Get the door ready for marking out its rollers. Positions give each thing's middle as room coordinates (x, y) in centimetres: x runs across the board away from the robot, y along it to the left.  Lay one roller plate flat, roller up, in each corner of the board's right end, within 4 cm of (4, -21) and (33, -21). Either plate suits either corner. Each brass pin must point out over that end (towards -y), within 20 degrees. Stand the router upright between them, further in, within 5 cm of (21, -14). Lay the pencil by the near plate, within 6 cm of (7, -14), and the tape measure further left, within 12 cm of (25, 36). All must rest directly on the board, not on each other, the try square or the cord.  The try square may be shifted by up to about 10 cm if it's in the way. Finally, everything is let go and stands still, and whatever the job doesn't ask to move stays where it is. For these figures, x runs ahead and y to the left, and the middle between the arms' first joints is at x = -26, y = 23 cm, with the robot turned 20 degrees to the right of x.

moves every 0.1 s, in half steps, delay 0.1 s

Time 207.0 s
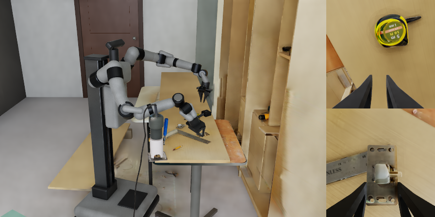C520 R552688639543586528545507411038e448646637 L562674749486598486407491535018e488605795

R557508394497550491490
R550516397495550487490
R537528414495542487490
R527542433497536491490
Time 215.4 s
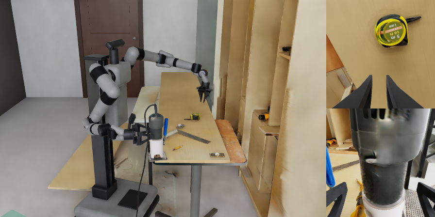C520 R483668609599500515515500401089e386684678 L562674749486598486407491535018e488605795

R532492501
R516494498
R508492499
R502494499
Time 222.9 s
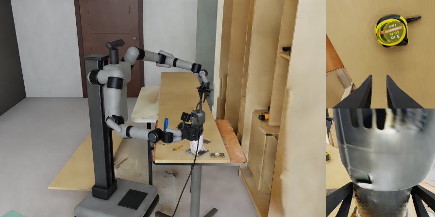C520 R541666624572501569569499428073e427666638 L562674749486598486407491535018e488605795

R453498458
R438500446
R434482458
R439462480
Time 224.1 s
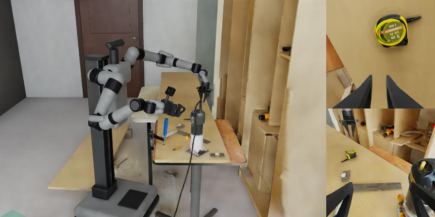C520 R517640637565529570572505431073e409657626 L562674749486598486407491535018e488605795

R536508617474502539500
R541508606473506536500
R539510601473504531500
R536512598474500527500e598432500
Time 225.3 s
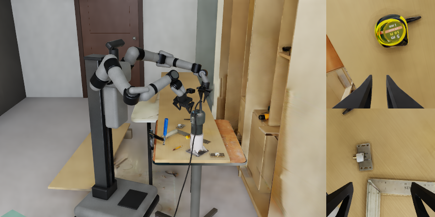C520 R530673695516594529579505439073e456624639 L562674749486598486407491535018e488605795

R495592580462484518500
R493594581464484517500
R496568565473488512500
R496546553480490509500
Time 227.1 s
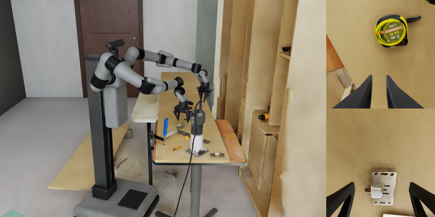C520 R528695713500600501585500448062e471621666 L562674749486598486407491535018e488605795

R500512487
R498514494
R499516498e500496500
R498516501e501494504
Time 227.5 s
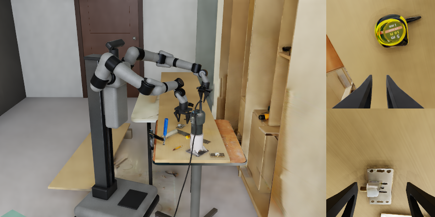C520 R528697711501600500584499447062e470621665 L562674749486598486407491535018e488605795

R496518501
R503512503
R501512502
R498514505
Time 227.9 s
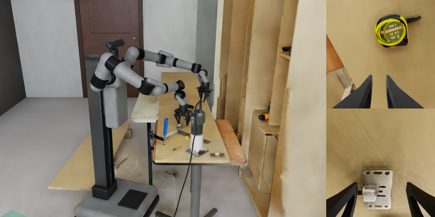C520 R528700709500600499584500446062e470621665 L562674749486598486407491535018e488605795

R498518507e503496508
R498520505e503492508
R496514506
R498516505
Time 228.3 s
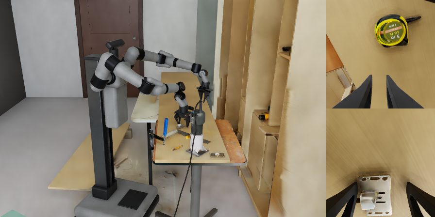C520 R528702709500600499584500446062e471620666 L562674749486598486407491535018e488605795

R500500500
R500500500
hold
R498502507
R498502507500500500460
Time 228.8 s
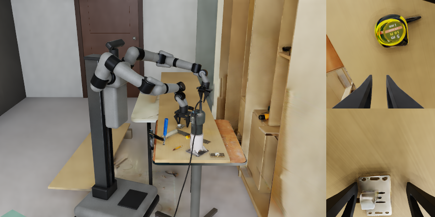C520 R528702709500600499584500446062e471620666 L562674749486598486407491535018e488605795

R498502507500500500460
R501502502500500500460
R499502498500500500464
R499502498500500500464
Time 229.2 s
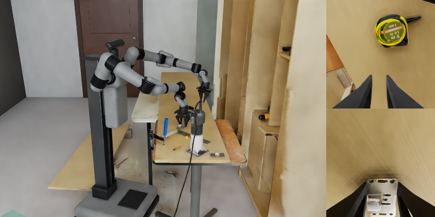C520 R528702709500600499584500446037e471620666 L562674749486598486407491535018e488605795

R499502503500500500464
R499500503
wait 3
R499484503
R497468503
R489436493503488501490
R485412476504476499490
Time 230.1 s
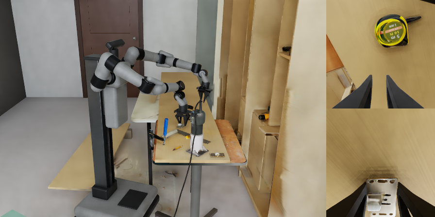C520 R526697711499600500586501449037e469615663 L562674749486598486407491535018e488605795

R476402439499462498490
R464406418499452498490e440362424
R460404408497448497490
R463400405498448494490
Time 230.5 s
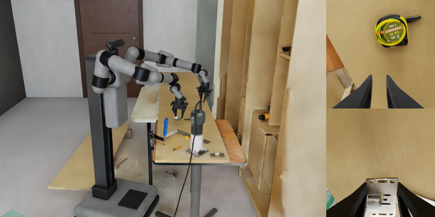C520 R518681699499600502598502480037e460595651 L562674749486598486407491535018e488605795

R464406413498448494490
R463412416497452497490
R462418420497456497490
R463420426499456496490e400456453
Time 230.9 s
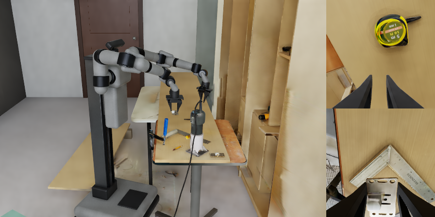C520 R510665685500600502599499517037e442578640 L562674749486598486407491535018e488605795

R459436417495458493490e396472453
R456448409495460491490
R448466398493462486490
R444480386491464482490
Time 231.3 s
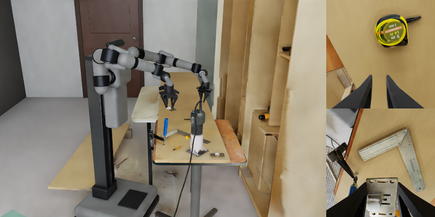C520 R501656669506600500588495547037e421573632 L562674749486598486407491535018e488605795

R442490381490464478490
R443488380489464476490e380514480
R451502388491462482490e410522482
R458522392494462489490
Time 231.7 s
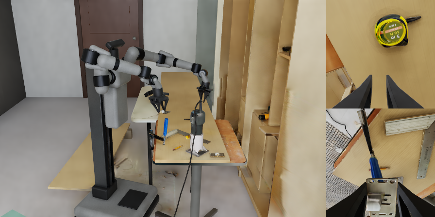C520 R490654646522598498569486571037e403574628 L562674749486598486407491535018e488605795

R478560404496458501490
R500576417497454510490
R514586433497454516490
R519586453497454516490
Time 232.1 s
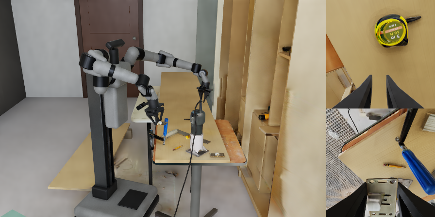C520 R488668627517599501545492589037e406581624 L562674749486598486407491535018e488605795

R519580459497460516490e573566471
R515574460497464514490e563572475
R511574460498466513490
R505578460499466515490
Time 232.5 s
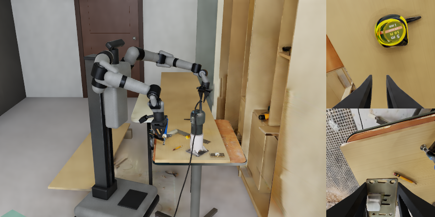C520 R491683617508600501519498598037e419592620 L562674749486598486407491535018e488605795

R514572467500470513490
R516568475500474511490
R509560488500484506490
R504548499501492504490e514544497
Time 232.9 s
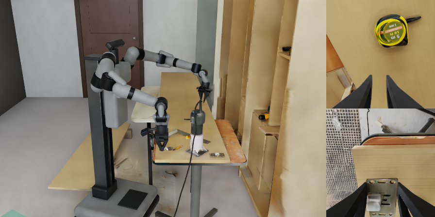C520 R492696610500600499501501600037e427604619 L562674749486598486407491535018e488605795

R505528502e505532496
R504520501
R501514504
R506506504
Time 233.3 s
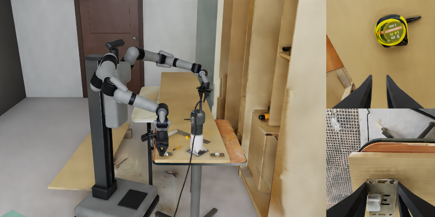C520 R492701611499600501500499600037e429609619 L562674749486598486407491535018e488605795

R506500500
R506498498
R506498498
R506496498
R506496498
R504498499
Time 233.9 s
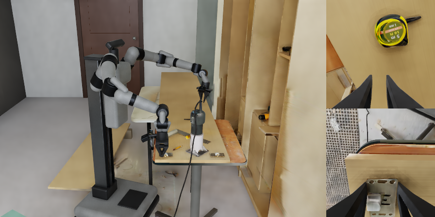C520 R493701611499600501500499600037e429609619 L562674749486598486407491535018e488605795

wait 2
R502498499499500498514
R502498499499500498513
R502498499500500500512
hold
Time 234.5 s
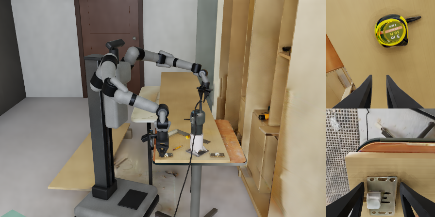C520 R493701611500600501500499600048e429609619 L562674749486598486407491535018e488605795

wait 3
R498482501
R500464500
R500426500
R501396497
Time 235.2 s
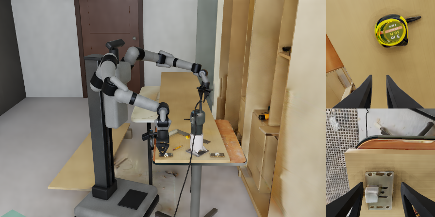C520 R494696612499600502499498600048e429606619 L562674749486598486407491535018e488605795

R502402493
R502422493
R498462501
R497486503
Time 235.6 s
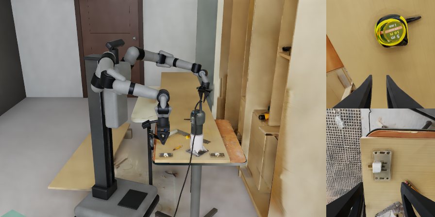C520 R494681610500600500499500600048e427599619 L562674749486598486407491535018e488605795

R497498503
R497500503
R496500501
R496500501
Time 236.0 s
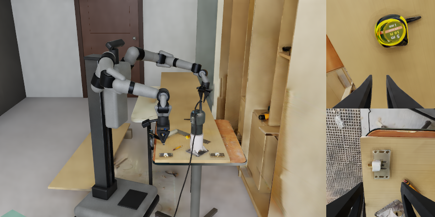C520 R494681611500600500499500600048e426599619 L562674749486598486407491535018e488605795

hold
hold
hold
hold
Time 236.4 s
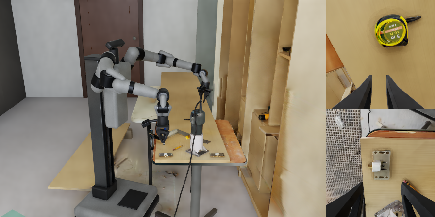C520 R494680611500600500499500600048e426599619 L562674749486598486407491535018e488605795

hold
hold
hold
hold
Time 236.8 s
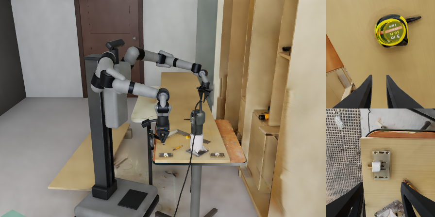C520 R494680611500600500499500600048e426599619 L562674749486598486407491535018e488605795

done
